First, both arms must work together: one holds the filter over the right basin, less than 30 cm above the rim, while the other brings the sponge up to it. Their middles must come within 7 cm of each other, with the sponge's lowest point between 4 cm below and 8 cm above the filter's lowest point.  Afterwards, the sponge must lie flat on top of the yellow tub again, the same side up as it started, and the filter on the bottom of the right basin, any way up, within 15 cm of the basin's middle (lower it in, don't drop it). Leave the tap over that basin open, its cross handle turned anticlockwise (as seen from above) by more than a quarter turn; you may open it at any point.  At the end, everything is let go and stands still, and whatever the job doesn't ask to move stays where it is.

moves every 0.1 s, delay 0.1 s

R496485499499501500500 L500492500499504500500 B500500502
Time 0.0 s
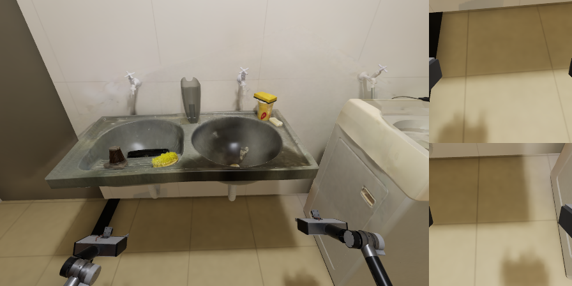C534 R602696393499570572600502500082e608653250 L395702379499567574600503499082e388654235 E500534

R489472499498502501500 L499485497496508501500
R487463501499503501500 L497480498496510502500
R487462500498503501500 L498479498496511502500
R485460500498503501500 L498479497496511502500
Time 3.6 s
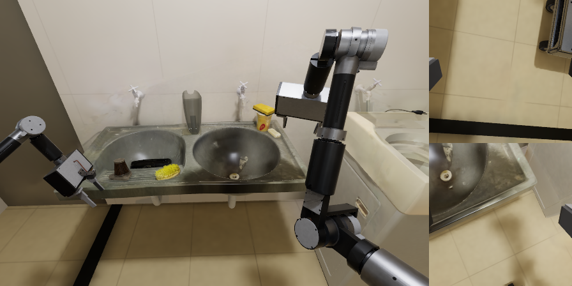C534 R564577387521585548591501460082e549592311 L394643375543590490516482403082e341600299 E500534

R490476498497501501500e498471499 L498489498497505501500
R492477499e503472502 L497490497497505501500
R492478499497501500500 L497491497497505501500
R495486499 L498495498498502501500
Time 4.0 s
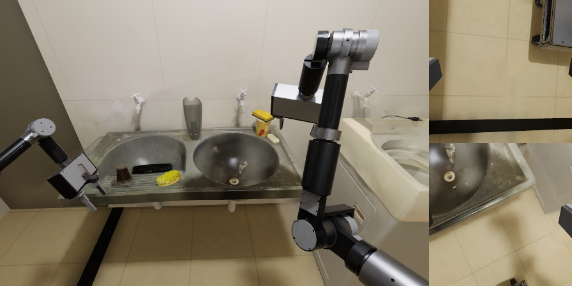C534 R568579389520586546591501459082e556593312 L401647375542589485510479403082e352600302 E500534

R496494499e507494504 L498499498
R497498499e507500504 L497502497
L497503497
R498498499 L497503497
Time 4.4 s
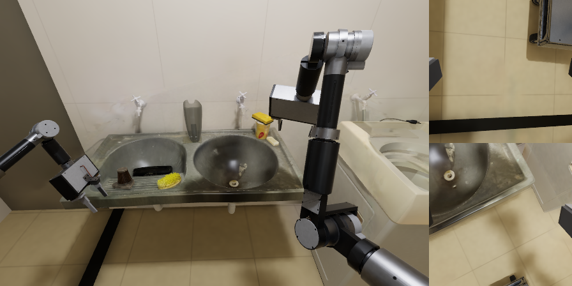C535 R561582388520587545591500458082e550595312 L395651375542589484509478403082e345602303 E500534

R497498499 L498501499
R498499499
hold
hold
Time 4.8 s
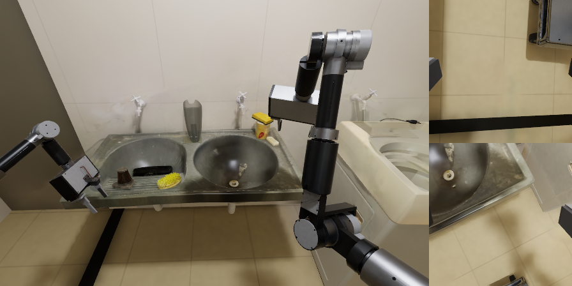C535 R561582388521587545591500458082e550595312 L395651375542589484509478403082e345602303 E500534

hold
B504497502
B508495504
B513492505
B516491506
B517490507
B517490507
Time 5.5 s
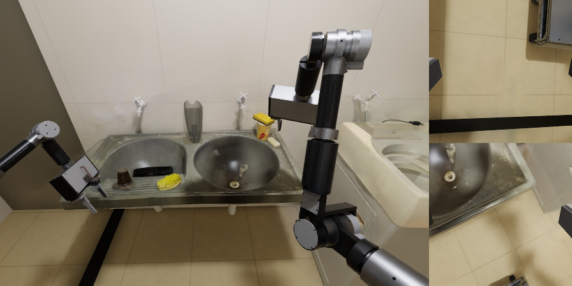C534 R560582388521587545591500459082e548595313 L393651375542589484509478403082e344602303 E500534

B517490508
B517490508
B517490508
B517490508
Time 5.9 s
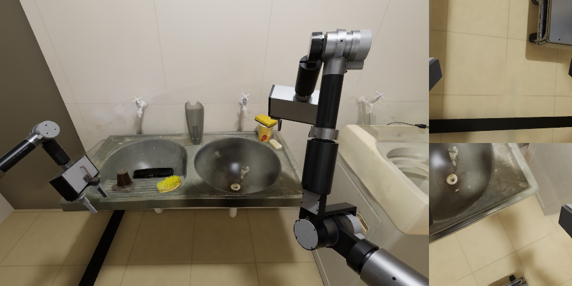C534 R564584391521587545591500458082e552596315 L398653379541589484508478403082e348603307 E500534

B518490508
B518490508
B518490508
B517490507
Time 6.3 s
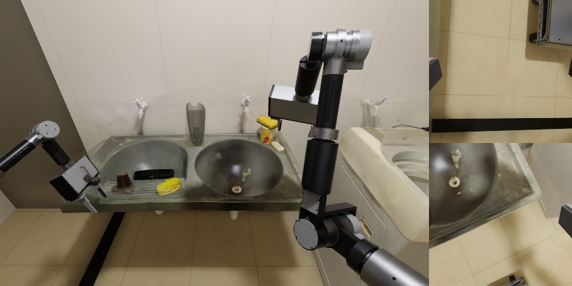C535 R560581382521587545590500457082e548594307 L394651372541589483507478403082e343601300 E500534

B517490507
B517490508
B517490508
B518490508
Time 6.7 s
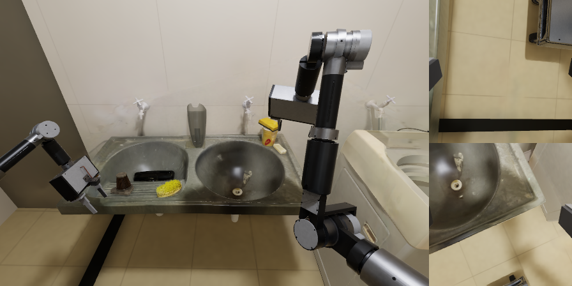C534 R563582387521587545591500458082e550595311 L396651376541589483508478403082e346602303 E500534

B517490508
B517490507
B517490508
B517490508
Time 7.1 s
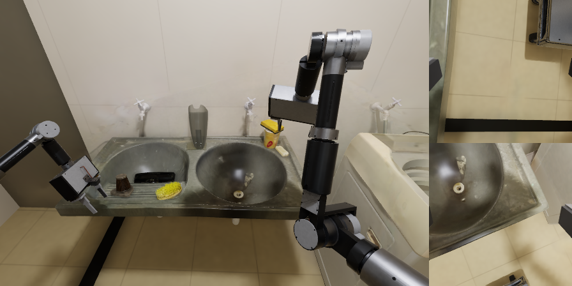C534 R561583387521587545591500458082e549596311 L394652375542589484509478403082e345603302 E500534

B518490508
B518490508
B518490507
B517490508
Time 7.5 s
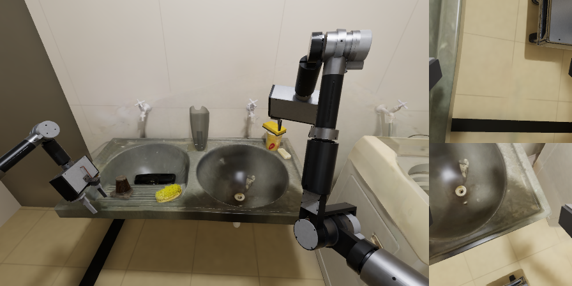C534 R560582383521587545591500458082e549594307 L394651371541589484508478403082e344602299 E500534

B517490508
B517490508
B517490508
B517490507
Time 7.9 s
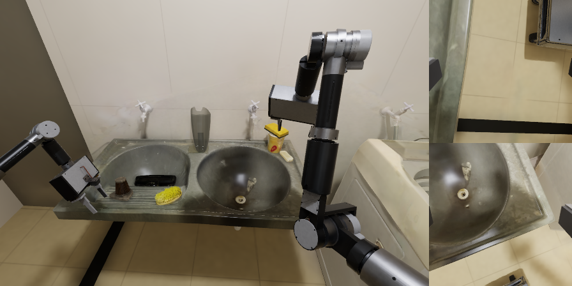C534 R563583387521587545591500459082e551595311 L396652374542589484509478403082e347602302 E500534

B517490507
B517490508
B518490508
B518490508
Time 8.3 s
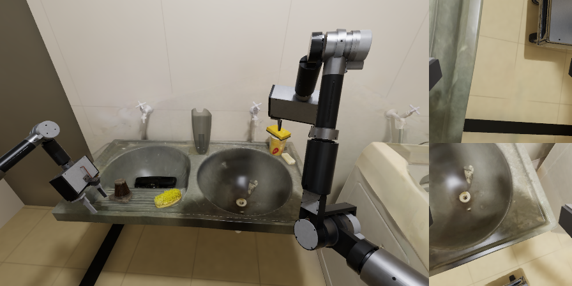C534 R561584388521587545591500458082e549597312 L395654377541589483508478403082e345604304 E500534

B518490508
B517490508
B517490507
B517490507
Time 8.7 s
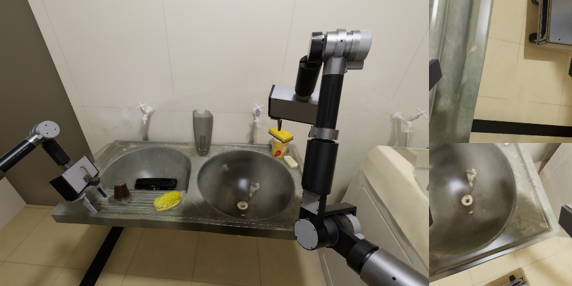C534 R561583386521587545591500458082e550596310 L395652374541589484508478403082e345603301 E500534

B517490507
B517490508
B517490508
B517490508
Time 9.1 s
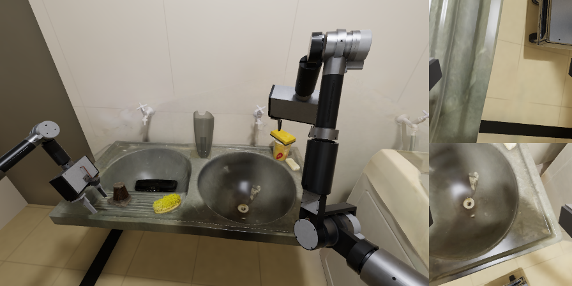C534 R562587387520587545591500459082e551600311 L396656373542589484510478403082e347607300 E500534

B517490508
B518490508
B518490507
B518490507
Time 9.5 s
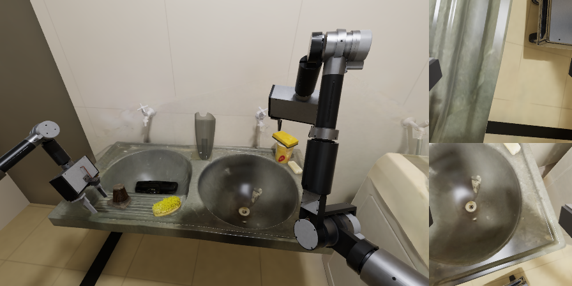C534 R562582387521587545591500459082e551595311 L395652374542589484509478403082e346602301 E500534

B517490508
B517490508
B517490508
B517490508
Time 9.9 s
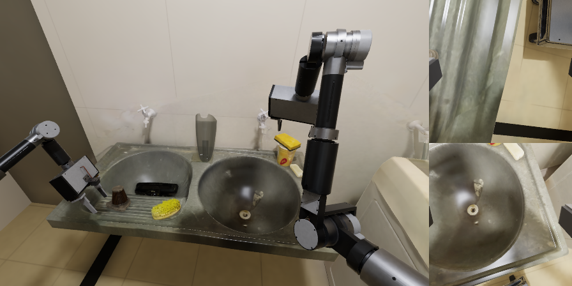C535 R561583387521587545591500459082e550595311 L395652374542589484509478403082e346602301 E500534

B517490508
B517490508
B517490508
B517490507
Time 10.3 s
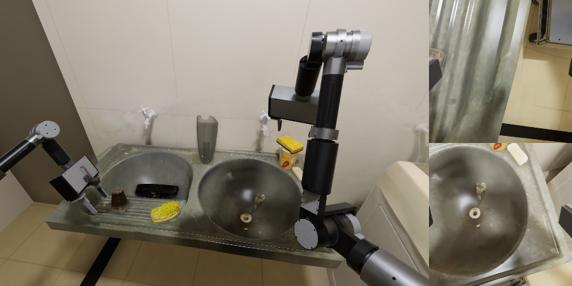C534 R563580389520587545592500460082e553592313 L397649374542589484510478403082e349599300 E500534

B517490507
B517490508
B517490508
B517490508
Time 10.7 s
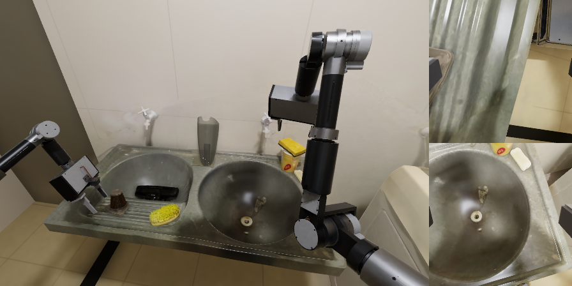C534 R559582388521587545590500457082e547594312 L393651377541589483508478403082e342601305 E500534

B518490508
B518489507
B518489507
B517489508
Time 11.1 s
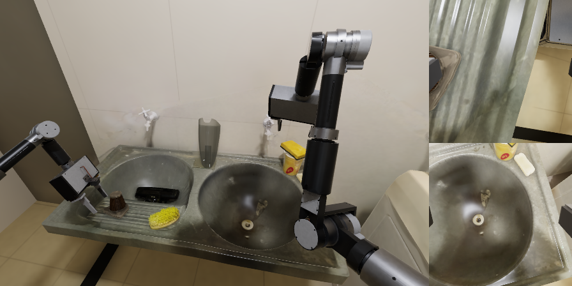C534 R561588390521587545591500458082e549601314 L395657377542589484509478403082e345608305 E500534

B517490508
B517490508
B517490508
B517490508
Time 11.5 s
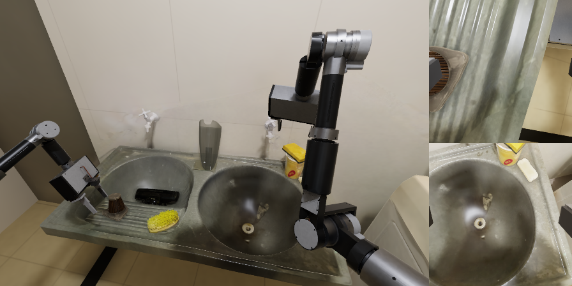C535 R559582385521587545591500458082e548594309 L393651372542589484509478403082e343601300 E500534

B517490507
B517490507
B517490507
B517490508
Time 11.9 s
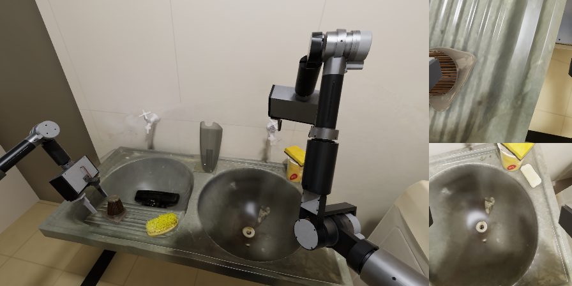C534 R559582386521587545590500457082e546594310 L392651375541589483508478403082e342601303 E500534

B517490508
B517490508
B517490508
B517490508
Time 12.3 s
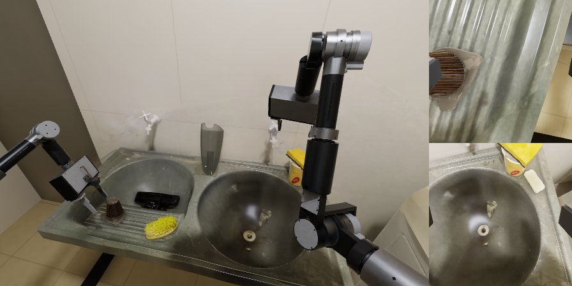C535 R561584389521587545591500458082e549596313 L394653378541589483508478403082e344603305 E500534

B517489507
B517489508
B517489508
B518490508
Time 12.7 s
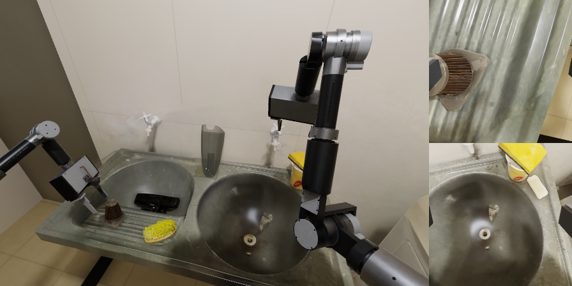C535 R563582385521587545591500458082e551594309 L396651374541589483508478403082e346601302 E500534

B518490508
B518490507
B517490507
B517490508
